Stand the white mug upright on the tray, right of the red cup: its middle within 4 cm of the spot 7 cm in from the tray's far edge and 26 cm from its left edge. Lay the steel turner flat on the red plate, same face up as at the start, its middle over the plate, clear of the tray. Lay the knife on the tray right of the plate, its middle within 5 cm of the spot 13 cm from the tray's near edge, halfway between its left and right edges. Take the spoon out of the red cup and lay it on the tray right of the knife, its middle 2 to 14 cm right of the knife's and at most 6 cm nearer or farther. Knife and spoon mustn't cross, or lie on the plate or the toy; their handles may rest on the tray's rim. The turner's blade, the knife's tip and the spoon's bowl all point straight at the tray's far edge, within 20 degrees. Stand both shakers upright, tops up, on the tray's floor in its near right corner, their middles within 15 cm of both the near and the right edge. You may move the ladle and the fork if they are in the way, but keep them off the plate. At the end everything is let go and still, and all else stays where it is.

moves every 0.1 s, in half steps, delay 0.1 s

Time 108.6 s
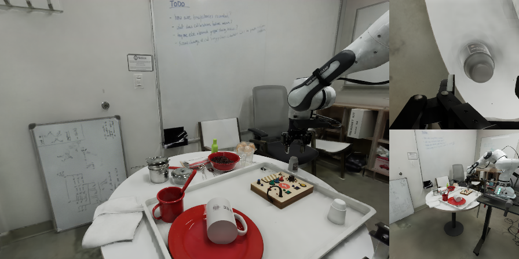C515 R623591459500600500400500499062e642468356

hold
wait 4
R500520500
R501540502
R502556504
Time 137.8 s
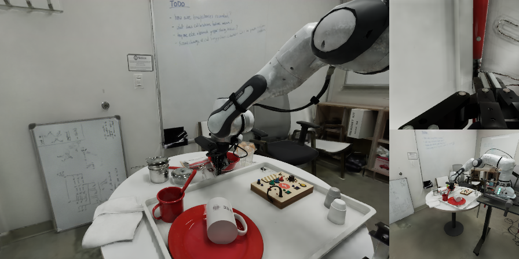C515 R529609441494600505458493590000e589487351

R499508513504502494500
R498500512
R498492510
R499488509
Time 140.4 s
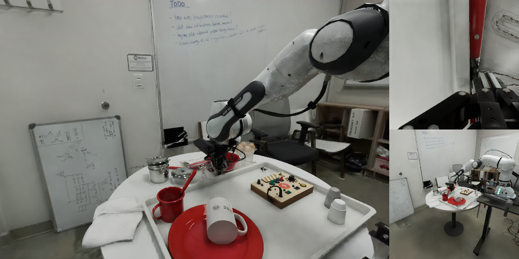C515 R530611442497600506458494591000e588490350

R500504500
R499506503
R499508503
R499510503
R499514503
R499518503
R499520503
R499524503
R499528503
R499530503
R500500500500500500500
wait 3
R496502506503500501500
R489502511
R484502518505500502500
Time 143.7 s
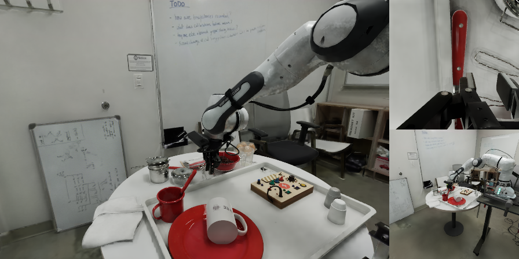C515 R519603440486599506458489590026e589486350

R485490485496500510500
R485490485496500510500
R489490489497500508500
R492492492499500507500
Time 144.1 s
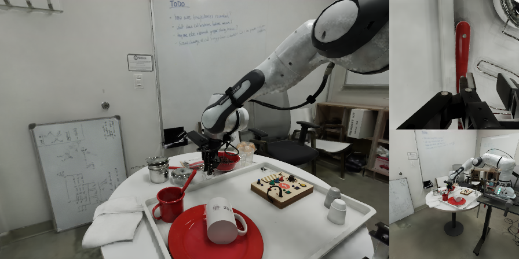C515 R517603438484599504458490590026e589484351

R497494497
R497494499
R498496501
R498496501
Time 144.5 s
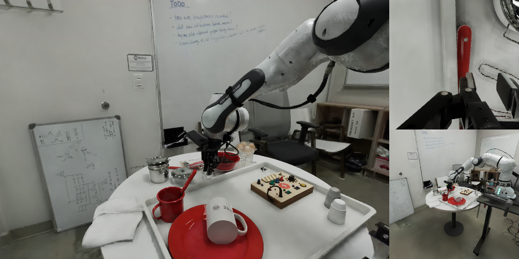C515 R516603438483598504458489590026e589483351

R500496500
hold
hold
hold
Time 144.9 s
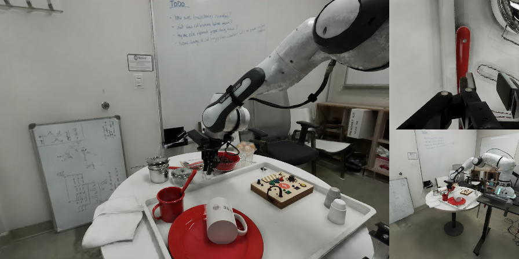C515 R516602438481598504459489590026e590483351

hold
hold
hold
hold
R521502513501500491474
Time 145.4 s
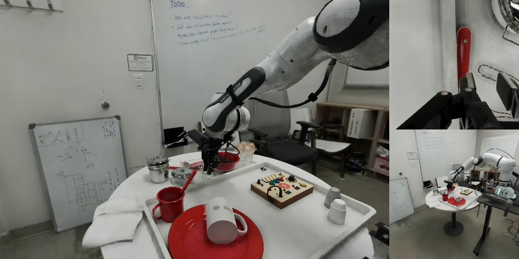C515 R516602437481598503459489590026e590482351

R540502522500500485474
R559504532501502478476
R562502535500502474486
R547500528501500478495
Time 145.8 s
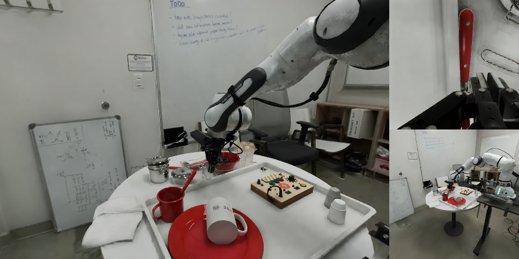C515 R522603440485599504458491590003e590482351

R533508523502500480500
R526518520503500481500
R518520516502502484500
R510528513502502488500
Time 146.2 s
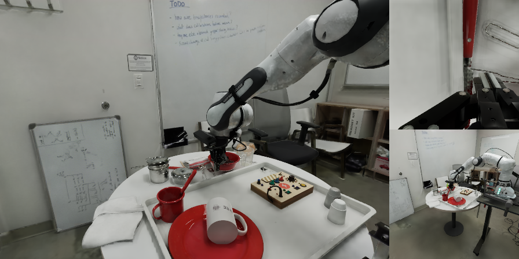C515 R528602442493600503457494590000e590483351

R505532511502502490500
R504536509503502492500
R502530510503502492500
R502528510503502492500
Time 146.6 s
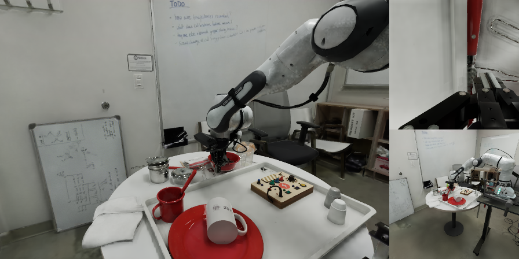C515 R529605442494600502457495590000e590485351

R502526510504502494500
R503526507504502494500
R505528507504502494500
R503524507506502493500
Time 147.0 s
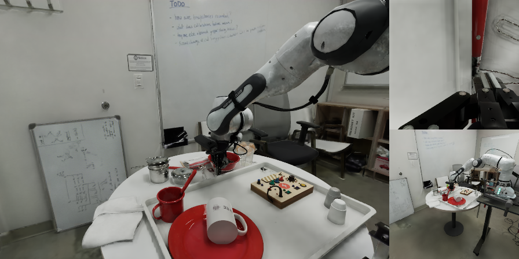C515 R530607441494600502457496590000e589486351

R500520511506502493500
R500518511506502493500
R500518511504504494500
R500518511504504494500
R500518511504504494500
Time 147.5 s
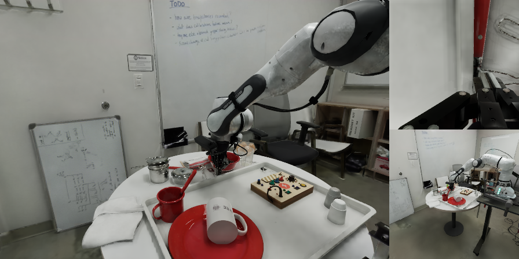C515 R530608441495600502457496590000e589488350

R499516509504504494500
R499510509
R499500507
R500494506
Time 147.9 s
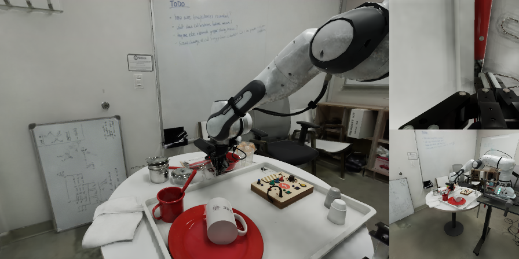C515 R530611441497600504458495590000e589490350

R500490506
R500488506
R499490507
R498492505
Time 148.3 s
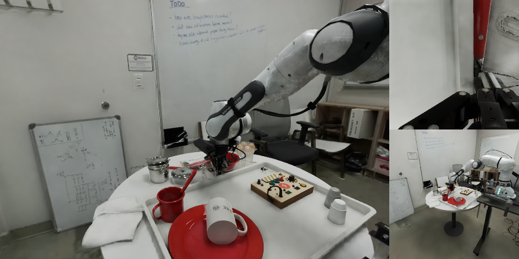C515 R530610442498600504458495591000e588491350

R499494503
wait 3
R501502497
R500506496
R500510496
R500512496
R501516497
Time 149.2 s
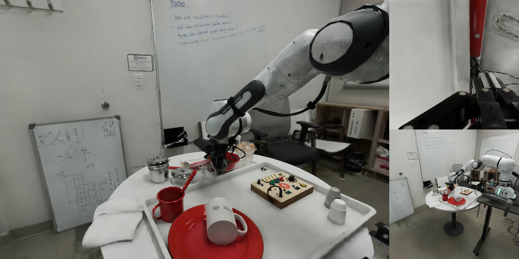C515 R530610442498600504458495591000e588491350

R501518497
R500518500
R499518503
R498522501
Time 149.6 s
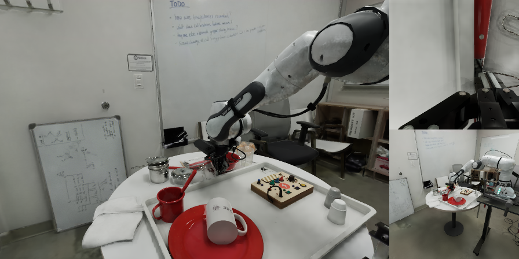C515 R530611442498600504458496591000e588492350

R498524501
R497524499
R499524498
R497524499501498502500
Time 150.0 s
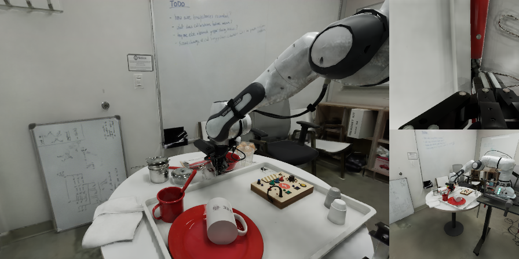C515 R530611442498600505459495591000e588493350

R496522502503498503500
R491522504
R488522507506498504500
R486522513509498505500
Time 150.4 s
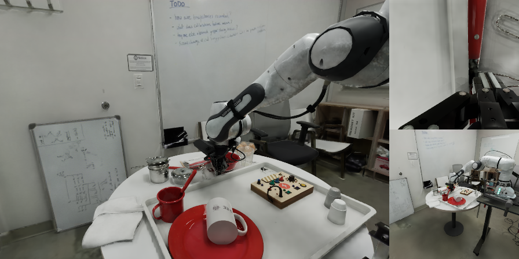C515 R530612443497600505459494591000e588494349

R483518516509498507500
R482518519511498506500
R480518519511500506500
R480518519511500506500
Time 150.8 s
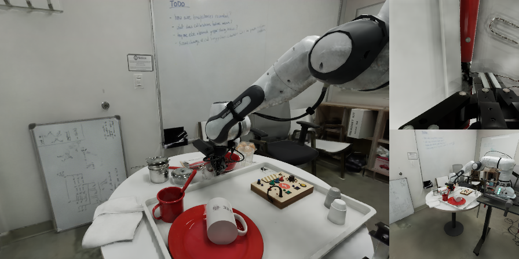C515 R528612444496600507458492591000e588495349

R481518521511500506500
R485518517509500507500
R488518514509500505500
R492512508506500504500
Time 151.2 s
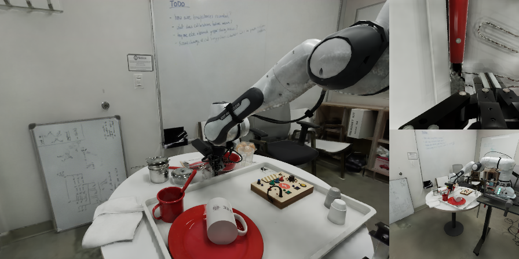C515 R526612446494599511458488590000e588498348

R493504505506500504500
R495496504
R497488503
R498476501
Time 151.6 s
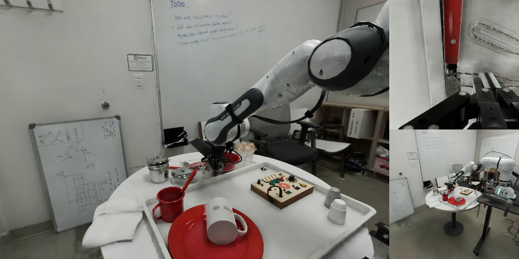C515 R525612447493599512459486590000e588498348

R501466497
R487458486498498505524
R478456473493498509524
R479464470491498510522
